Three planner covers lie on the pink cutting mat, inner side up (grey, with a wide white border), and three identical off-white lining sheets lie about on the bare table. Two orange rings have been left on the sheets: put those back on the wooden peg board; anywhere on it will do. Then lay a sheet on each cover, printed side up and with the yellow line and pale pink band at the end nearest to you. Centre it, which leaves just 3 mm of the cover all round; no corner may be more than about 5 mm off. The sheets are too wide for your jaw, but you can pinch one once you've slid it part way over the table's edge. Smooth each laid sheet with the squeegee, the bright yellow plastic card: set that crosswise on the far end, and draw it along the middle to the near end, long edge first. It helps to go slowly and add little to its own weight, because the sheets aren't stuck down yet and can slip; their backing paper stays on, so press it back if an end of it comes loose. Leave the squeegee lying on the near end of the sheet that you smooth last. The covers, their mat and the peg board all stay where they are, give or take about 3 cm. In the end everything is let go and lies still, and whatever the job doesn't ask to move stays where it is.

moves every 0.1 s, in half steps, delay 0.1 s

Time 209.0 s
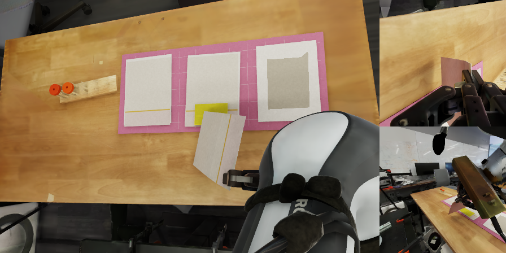C573 R483627252426567508435426515003e473509172

R505454634511578517499
R511490625510580515499
R512518612508582516499
R522542601506580516499
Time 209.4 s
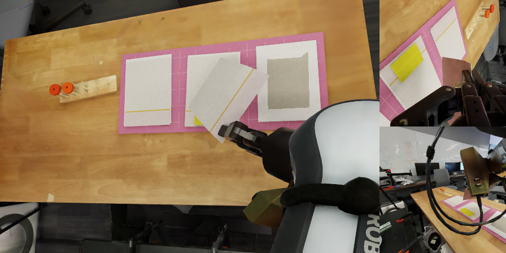C573 R484620274429556542453417532003e472509172

R530558595506580516499
R555574593506578516499
R574586590504576514499
R591600579503570512499
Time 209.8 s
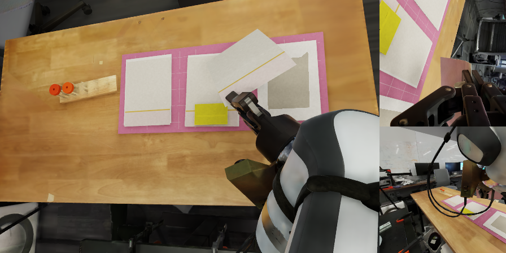C573 R490625290447547571479412542003e475511176

R599610573505564511499
R587620550503552508499
R570628525501542504499
R544632494498528501499
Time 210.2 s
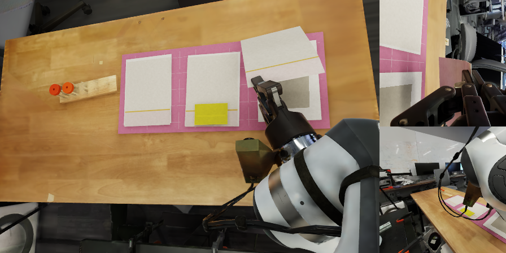C573 R502637299467540586499409542003e483518183

R529630471496518498499
R520618462497512495499
R517604460497508495499
R513584465499504496499
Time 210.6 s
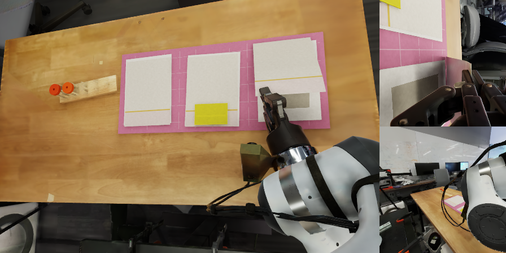C573 R504653295474539588504409542003e490526187

R509574467
R508562473498502494499
R507554474497502495499
R504546478497502495499
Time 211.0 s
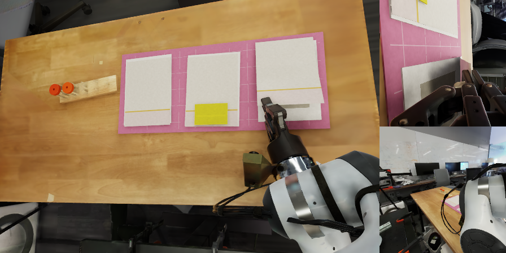C573 R505660292474539588504409541003e494530189

R504538481497500495499
R505532482497500495499
R503526483497500495499
R503524483497500495499
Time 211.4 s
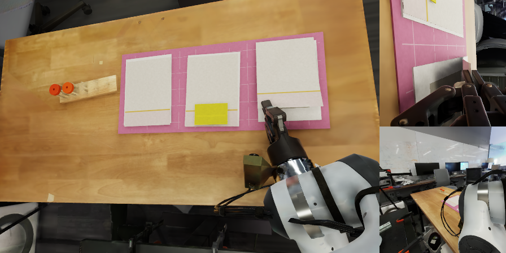C573 R505662292474539588505409541003e495531189

R503524483498500494499
R503524483498500494499
R503522486
R499516491
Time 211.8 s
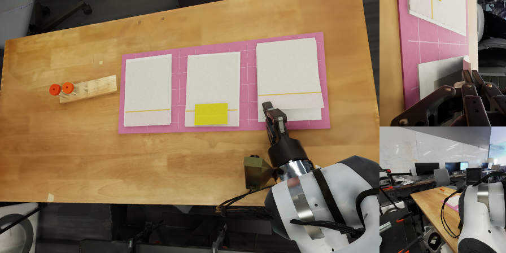C573 R506664290475540588503409542003e496532189

R497506495
R496500498
R497496499
R497496499
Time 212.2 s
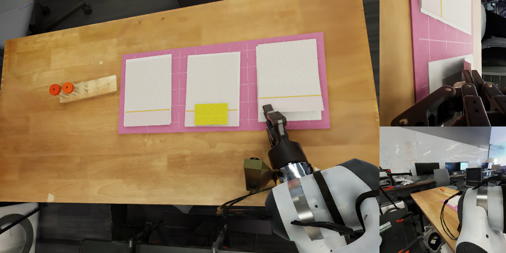C573 R505665290475540588502409542003e496532190

R497496499
R497496499
R497496499
R499496498
R499496498
R501496497
R501496497
R501496497
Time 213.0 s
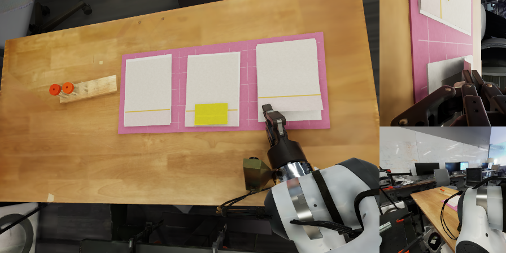C573 R505665290475540588502409542003e496532190

hold
hold
hold
hold
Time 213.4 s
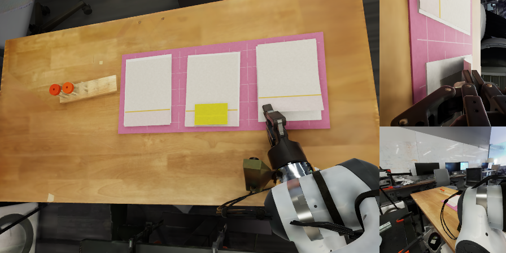C573 R505665290475540588502409542003e496532190

hold
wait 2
R500500500498500501514
R500500500498500501514
R500500500498500501512
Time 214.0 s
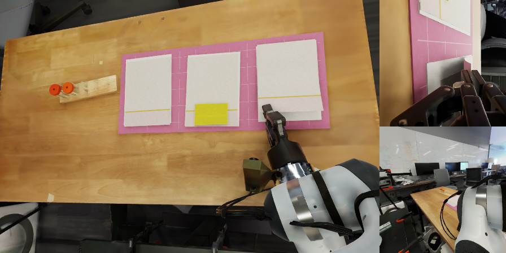C573 R505665290475540588502409542013e496532190

hold
hold
hold
hold
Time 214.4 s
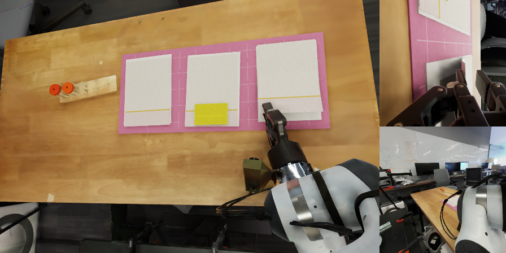C573 R505664290476540588503409542017e496532190

hold
hold
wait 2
R499502496
R499502491
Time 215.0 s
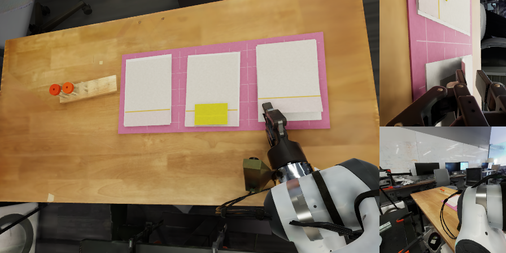C573 R505665290476541588503409542017e496532190

R498502479
R499502467
R499500455
R499496448
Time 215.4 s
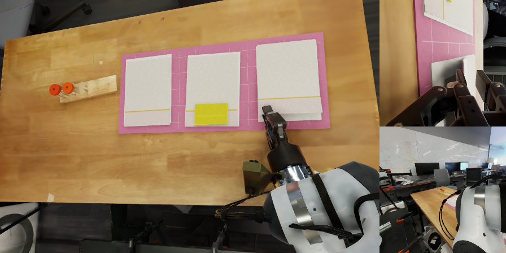C573 R505666286476543587503411545017e495531189

R499492448
R498490451506498498500
R498488461508498497500
R496488469508496497500
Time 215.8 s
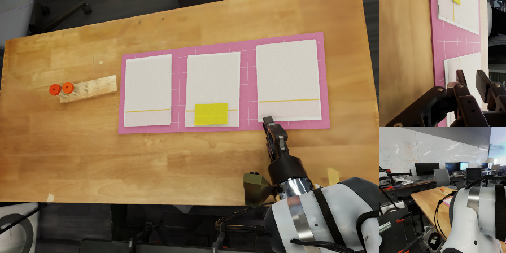C573 R505666279477543587505411546017e495529187

R497490481508496497500
R496490491508496497500
R497490495508496497500
R498492497508496497500
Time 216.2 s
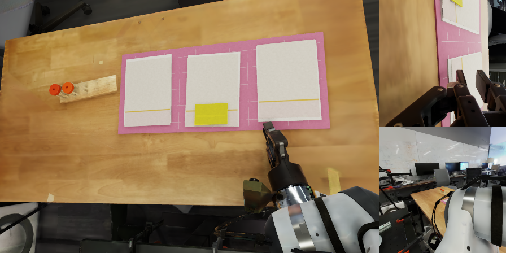C573 R505666278477543587505411546017e495528186

R498492497508496497500
R499492498508496497500
R501494497508496497500
R501496497505498497500
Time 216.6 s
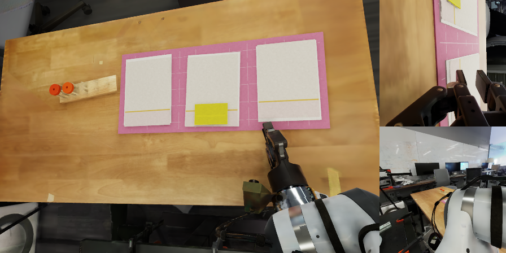C573 R505665277476542588503410544017e495528185

hold
hold
R496502505
R496502505
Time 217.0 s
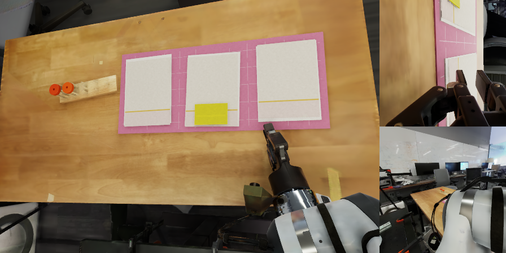C573 R505665277476541588502409542017e496528185

R498502504
hold
R503504501
R503504501
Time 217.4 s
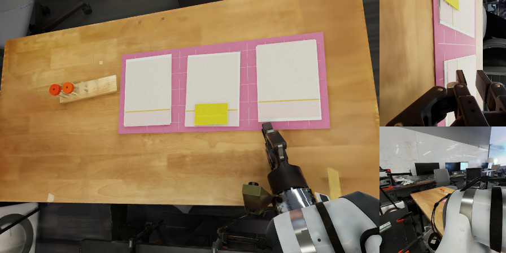C573 R505664277476540588502409542017e495527184

R503504501
R503492501
R501482502
R486458507
R469436511
R443424516492494506540
R424420520483492511540
R420430517467480522540
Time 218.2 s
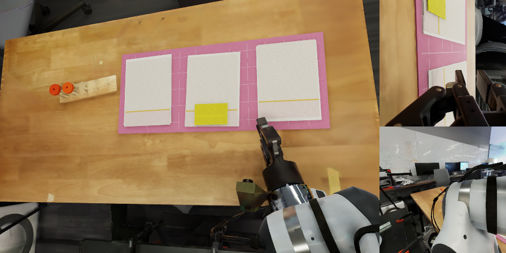C573 R499657281473540588502409542027e491523183

R421440515455468530540
R439452510440462533536
R457462512430462532528
R468474514420468525520
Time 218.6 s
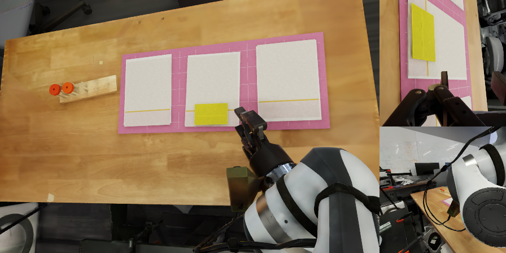C573 R486648281446554564504425567064e483518182

R471484517413470515512
R469492518410476502500
R468494521411480492500
R470504523415488477500
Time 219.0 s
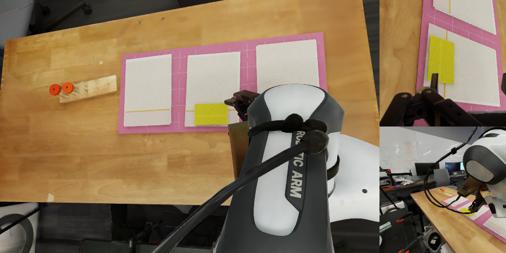C573 R481646282438572531493455589072e479518185

R471512522417494466500
R474520522426500454500
R474522522433504444500
R477526523447508435500
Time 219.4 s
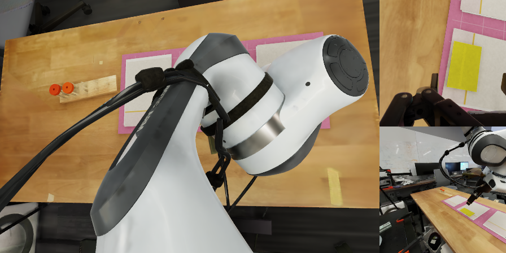C573 R476647283454589497483494598072e471519192

R477528523458510427500
R478534522474514421500
R480536523488516417500
R478542529505516417500
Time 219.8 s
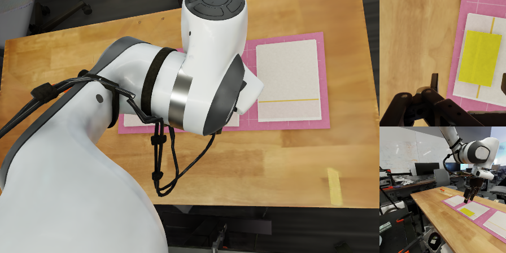C573 R471652285495598481490518598072e459521199

R476546526519516417500
R477550520528514426500
R478552514533512434500
R484554513528508452500
